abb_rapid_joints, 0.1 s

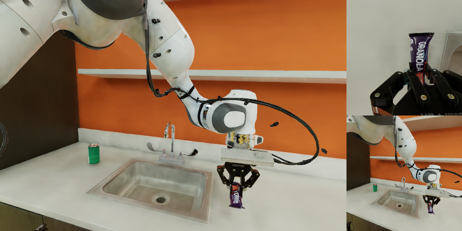R joints -25 37 -19 -103 15 138 -55, 478 -448 189, -2 -2 -100, -3 100 -2, 29. Camera -90 -372 538, 95 26 -16, 27 -96 3
MoveAbsJ [-25.0,36.7,-19.3,-103.0,14.9,138.3,-55.4], vmax, fine, tool0;
g_MoveTo 28.8;

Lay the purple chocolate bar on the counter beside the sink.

MoveAbsJ [-34.5,44.7,-18.0,-88.6,17.6,131.6,-61.7], vmax, fine, tool0;
g_MoveTo 0.3;
